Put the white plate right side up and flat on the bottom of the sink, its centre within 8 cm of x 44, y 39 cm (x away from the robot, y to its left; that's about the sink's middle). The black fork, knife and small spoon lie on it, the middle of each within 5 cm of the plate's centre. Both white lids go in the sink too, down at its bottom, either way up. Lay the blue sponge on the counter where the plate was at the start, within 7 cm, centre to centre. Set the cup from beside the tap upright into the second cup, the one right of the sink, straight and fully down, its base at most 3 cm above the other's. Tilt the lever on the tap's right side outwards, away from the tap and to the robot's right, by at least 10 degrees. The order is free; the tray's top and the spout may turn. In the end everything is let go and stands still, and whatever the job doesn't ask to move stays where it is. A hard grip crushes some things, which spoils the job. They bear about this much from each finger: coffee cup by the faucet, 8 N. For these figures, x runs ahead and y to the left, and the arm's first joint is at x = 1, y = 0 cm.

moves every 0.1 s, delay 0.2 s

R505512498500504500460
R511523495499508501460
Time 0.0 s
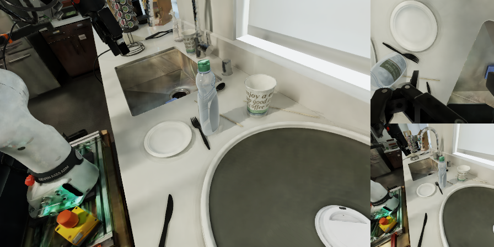C542 R449547376524596487442525577088e340479308

R517534493499513501460
R522539492499517502460
R525541491498519502463
R525541492498521502473
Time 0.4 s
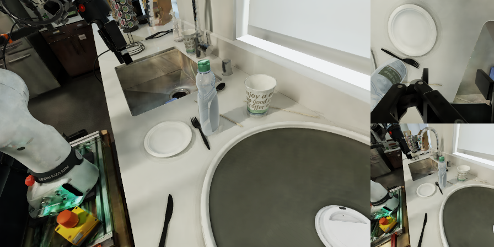C542 R450553374521597486447524581060e342477311

R525540492498521502484
R525540493498521502493
R525540493498521502500
R525540493498521501500
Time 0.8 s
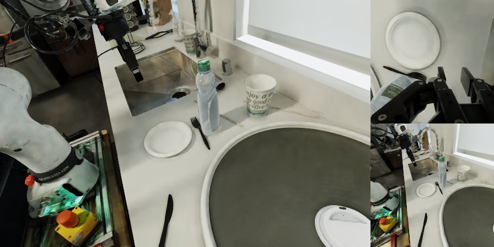C542 R456565372515597481462523590028e349471320

R526540493498521501500
R526539493499521502500
R526536494499520502500
R525531496499518502500
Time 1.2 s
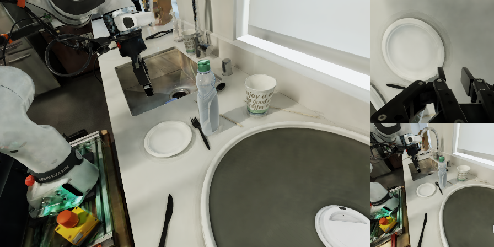C542 R461577369509597478481524595028e360466328

R523526498499515502500
R519517501499510501500
R517513501499508500500
R516510501500507500500
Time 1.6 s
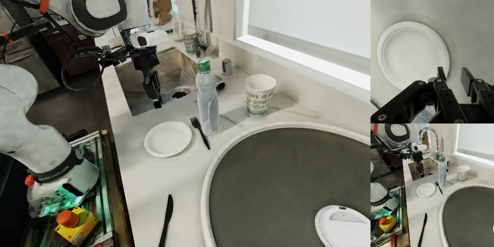C542 R465587367502597476496524597028e371463334

R515509500500507499500
R515509499500507499500
R515509499499506499500
R514508499499506499500
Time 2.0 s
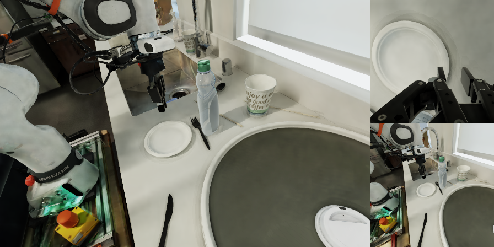C542 R467591367499597476502524597028e378462336

R514508500499506500500
R513507500499505500500
R512504501500504499500
R511502501
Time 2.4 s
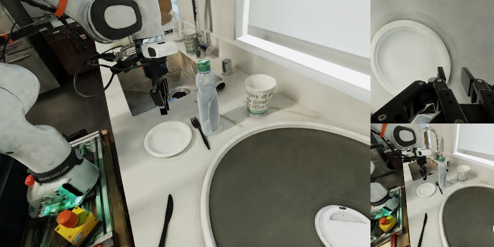C542 R468593366497597476507524597028e382462337

R510500501
R509499500
R509498500
R507499500
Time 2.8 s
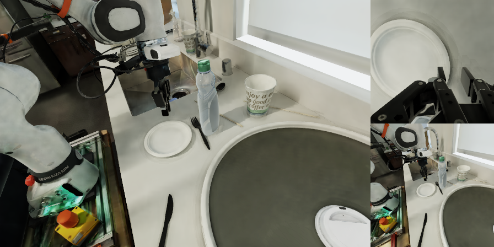C542 R469594366497597476509524597028e384462338

R505500500
R502500500
R501500500
hold
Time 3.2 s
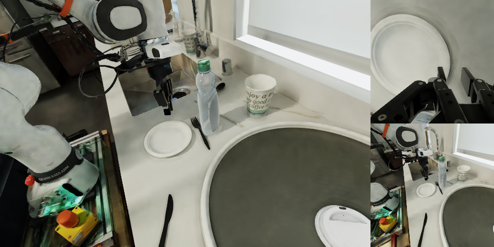C542 R471594366498597476510524597028e385462338

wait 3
R499509498
R498517495
R497524494499499500500
R495529492
R494524492
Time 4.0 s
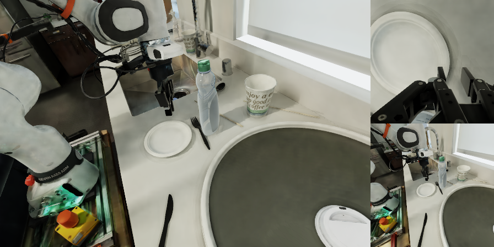C542 R472596366498597476510524597028e387462338

R495519493
R495513493
R496510494
R496507495
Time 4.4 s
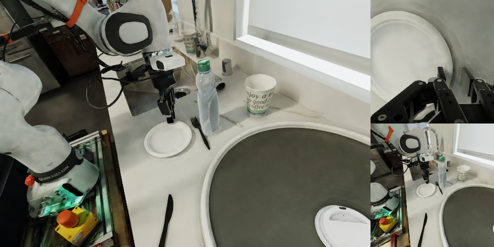C542 R471602365498597475509525596028e392462339

R495505496
R495503496500500500472
R495503496500500500472
R495503496500500500474
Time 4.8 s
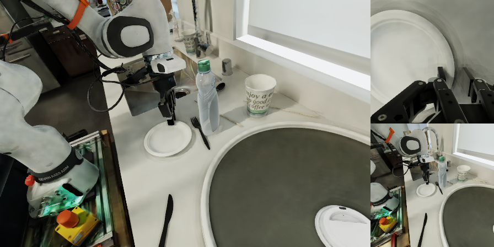C542 R471603364498597475509525596027e393462339

R495503496500500500484
R495503496500500500485
R495503496500500500485
R495503496
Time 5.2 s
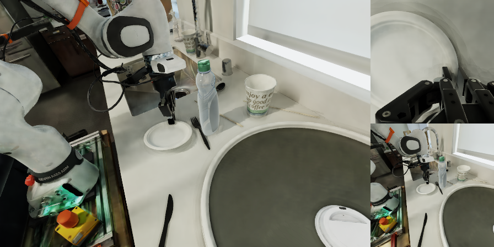C542 R472603364498597475509525596015e393462339

R495503496
R495503496
R495503496
R495503496
R495503496
R495492496498500501490
R495480496495500501490
R495469496492500501490
R495460497491500502486
R496454498490500501489
R496452499490500501489
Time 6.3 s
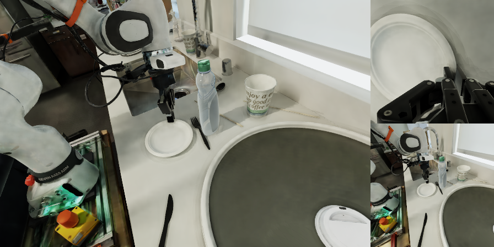C542 R471599363497596471509529595011e390462339

R495463499492500501489
R495476500495500501490
R494487499497500501490
R494492499
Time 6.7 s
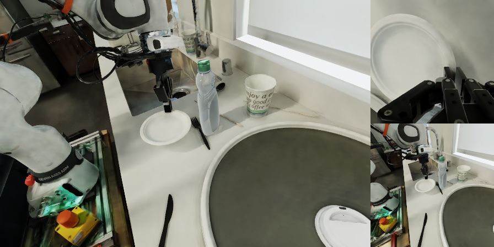C542 R472589363497593465509535593011e385462339

R494494499
R494494499
R496494500
R498494500
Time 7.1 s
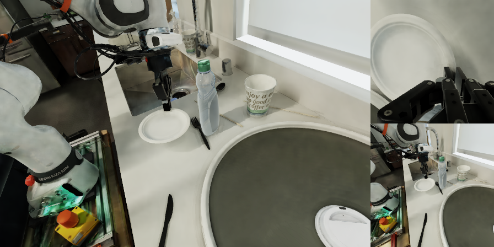C542 R471588363497593463509537592011e384462339

R499496500
R500498500
hold
hold
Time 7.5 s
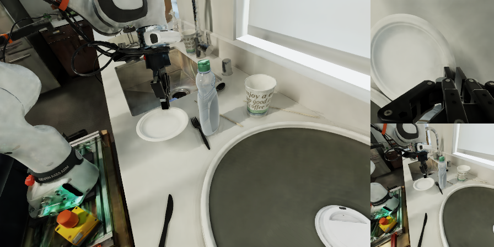C542 R470586363497593462509538592011e383462339

hold
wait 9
R494501509500492500490
R489500518500484500490
R485500527500477500490
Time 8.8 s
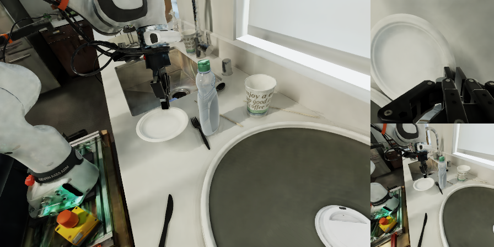C542 R470586363496593462509538592011e383462339

R482500529500473499490
R484499529500471498490
R485499527501470498490
R488499526501470498490
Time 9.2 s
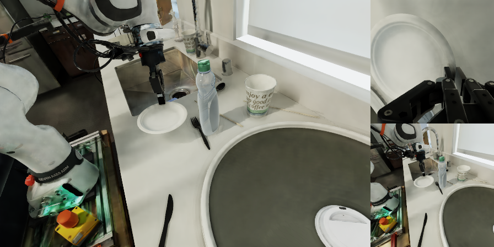C542 R466587372502592462490538592011e382462338

R490499526501470497490
R492500527500470497490
R493500528500469497490
R494501529500469497490
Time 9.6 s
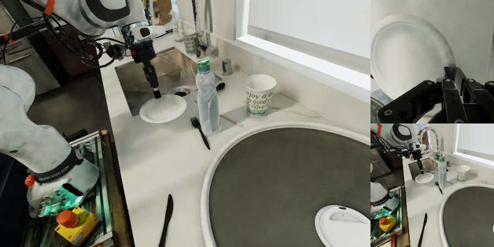C542 R461587382512593465465537586011e378462338

R495502529500469498490
R496503529500470498490
R496504530500470498490
R496506531501470498490
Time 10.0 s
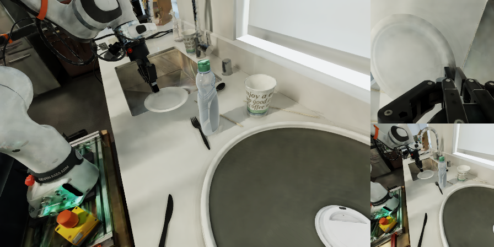C542 R458587393523593470440537571011e376462337

R496508533501469499490
R496509533500469499490
R496510533500470499490
R495511534500470499490
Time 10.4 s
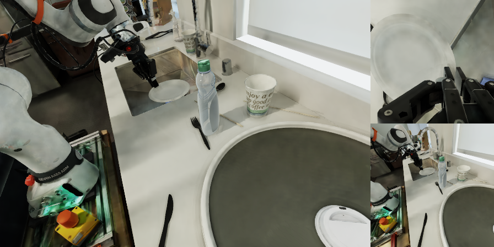C542 R457588402530593477425538554011e377462337

R495512535501470500490
R494514535501469500490
R494515535500469500490
R493516534500470500490
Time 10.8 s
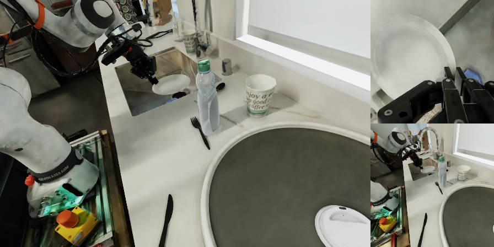C542 R455590412536592487413538531010e380462339

R492518534500470500490
R491519534501470501490
R491520535501470501490
R491521534501470501490
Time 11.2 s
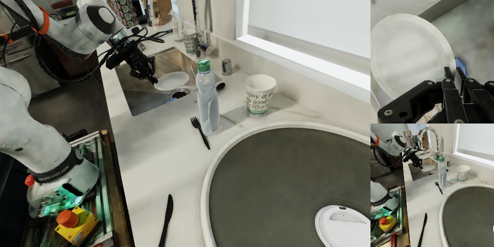C542 R453595421539592497408539506010e385462342

R491523533501470501490
R490524532501470501490
R489526531501470502490
R487527530502470502490
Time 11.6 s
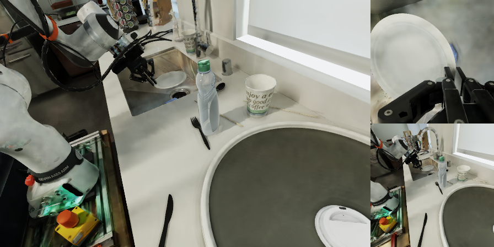C542 R449601430539592508412540476010e394463347

R486527530502471503490
R485528529503472503490
R484529528503472504490
R483530527503472504490
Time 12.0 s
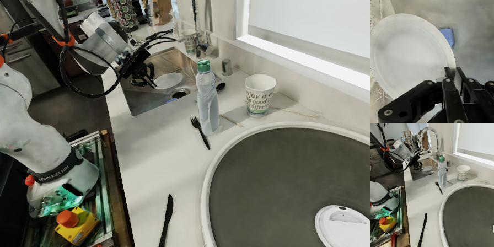C542 R446608436536592517421540453010e404466351

R481530526502472504490
R480530526502473504490
R478530526502472504490
R477530526502472504490
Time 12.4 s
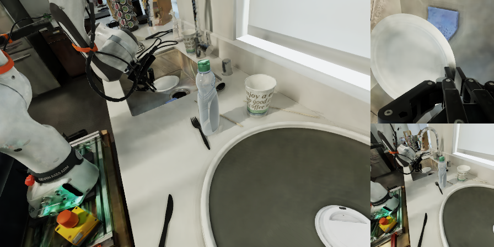C542 R442617442529592527439539431010e417472356

R476530525502471504490
R476530524502471504490
R476530523502470504490
R476530521502469504490
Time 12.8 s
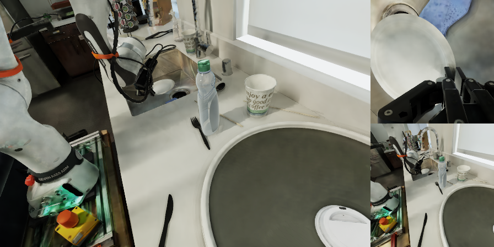C542 R437625446522592533456539419010e425478361

R477529520501470504490
R481522515501477504490
R485519512501483504490
R487516510502488504490
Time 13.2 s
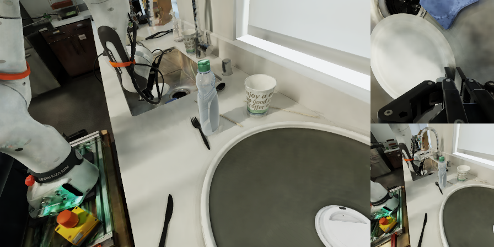C542 R433633451512592537479539410010e434487366

R489514508502490503490
R490511506502492503490
R491509505501494503490
R493507504501495503490
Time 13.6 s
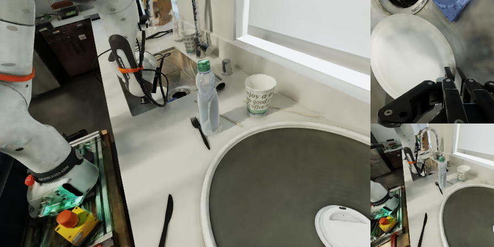C542 R431640453508592538488539409010e438493369

R494506503501496502490
R495504502501496502490
R495504502501496502490
R496505502501497502490
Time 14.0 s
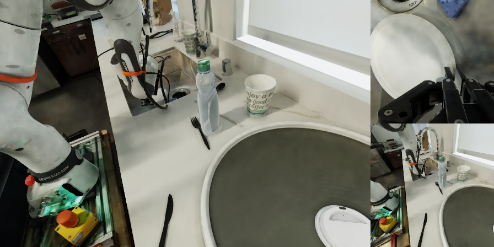C542 R430643453506592538488538408010e440496370

R496503501501497501490
R497502501501497501490
R497500500501497501490
R496500500501498501490
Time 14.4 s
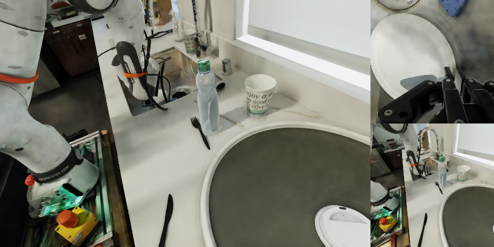C542 R430644454506592538489538408010e441498370

R496500500
R496500500
R496500499
R496500499
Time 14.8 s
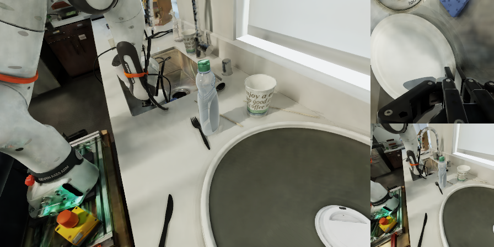C542 R430644454506592538490539408010e441498370

R496500499
R497500499
R498500499
hold
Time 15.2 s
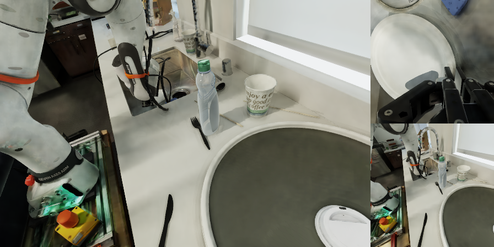C542 R429644454504592539490539409010e442498369

hold
hold
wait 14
R500499500500500500516
R500499500500500500516
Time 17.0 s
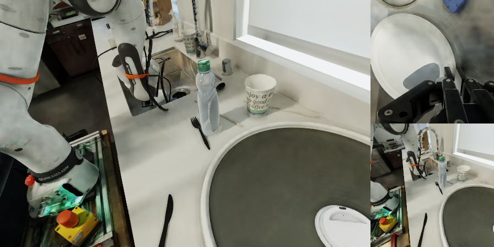C542 R429644454504592539490539409010e443498369

R500499500500500500516
R501499501500500500508
R502498502
R503498502
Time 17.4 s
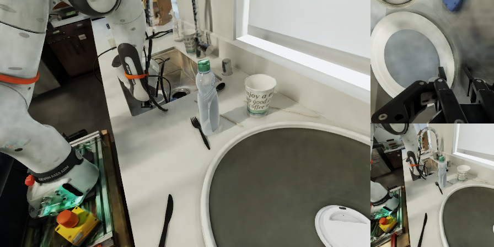C542 R428645453504592539490539408026e443498369

R502498502
R502498502
R502498503
R502498503
R502498502
R502499502
hold
R500495495
R499490490
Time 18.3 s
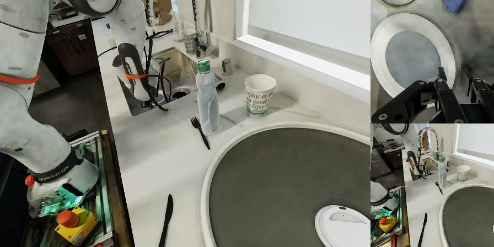C542 R429644454504592539490539409026e443498369

R498483486
R498477481
R504474480498505500540
R509474481496511500540
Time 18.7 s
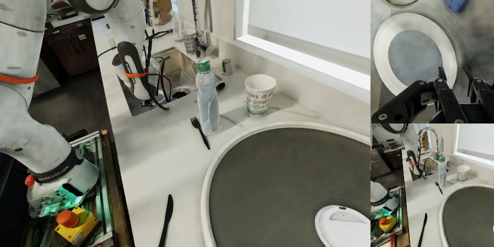C542 R428642453503592540491540409026e441497369

R517479482493518500540
R520485484491521500540
R521490485490523500540
R520494485490524501530
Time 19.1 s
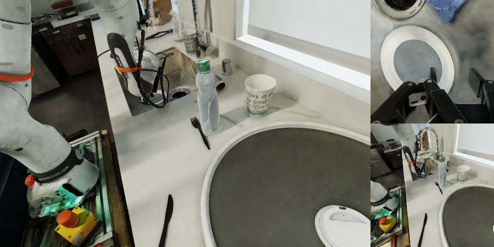C542 R434635451507593535476536410057e436489367

R520498482489524502521
R522502479488525503511
R522505477488525504500
R520507478488525505500
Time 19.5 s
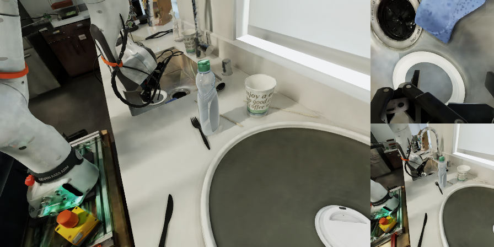C542 R442632451512596526453529417087e431485367

R519508479489524506500
R520509481489524507500
R521510485490524507500
R521512488491525508500
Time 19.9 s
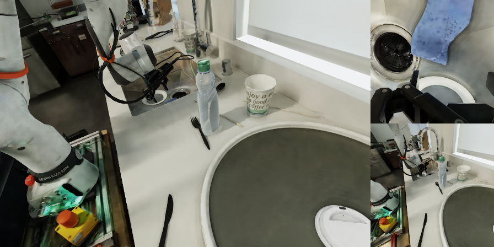C542 R448633449512598517433521428087e431485366

R512514491493517507500
R509516493493516508500
R506517494493516508500
R506516495494516508500
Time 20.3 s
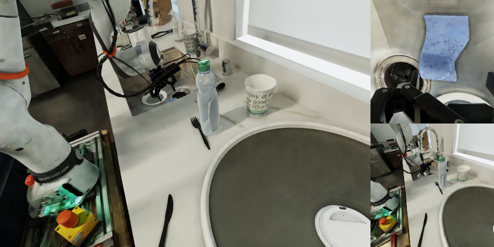C542 R457633447510599509417513445087e433486365

R503514496495512506500
R501514496495511506500
R499513496495511506500
R499513496495511507500
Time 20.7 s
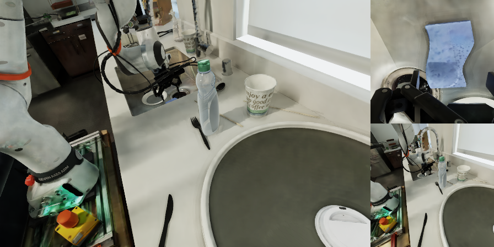C542 R460634447507600506411509455087e436488365

R500513496495512507500
R501513496495512507500
R499512496495510506500
R496511495496507505500
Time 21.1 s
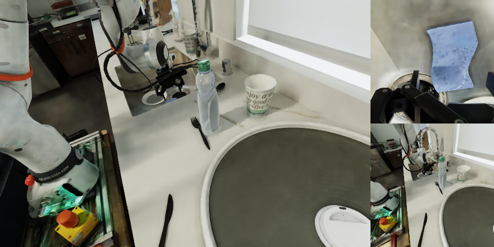C542 R462635447504600504407506463087e437489365

R492510495496504505500
R490510494496503504500
R490509494496503504500
R491509493496502504500
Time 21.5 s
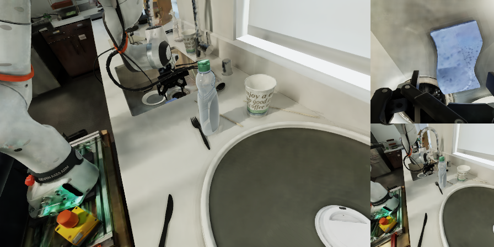C542 R464636448503600504405504468087e439491365

R492508495497502503500
R496506497498501502500
R498503498
hold
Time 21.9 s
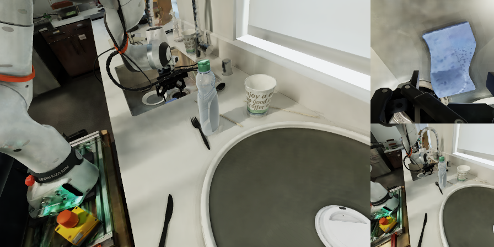C542 R462638446500600501405500469087e440492365

hold
hold
hold
hold
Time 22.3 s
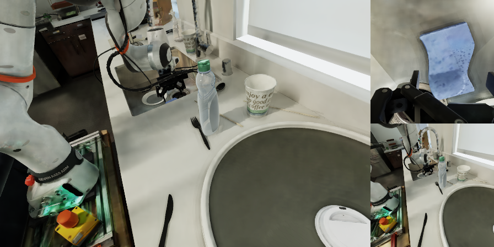C542 R462638446499600500405500469087e441493365

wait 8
R500508498500501500500
R500516497499502500500
R500525496
R498532497500503500500
R498531501
R498528505
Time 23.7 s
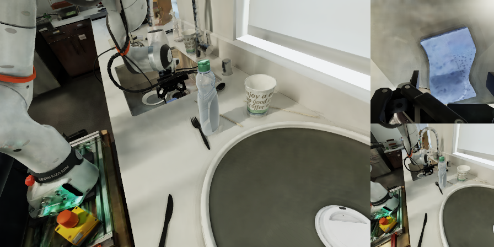C542 R462641444500600499404500471087e441494365

R500520508
R501514509
R501510510503500500460
R501508509502500500460
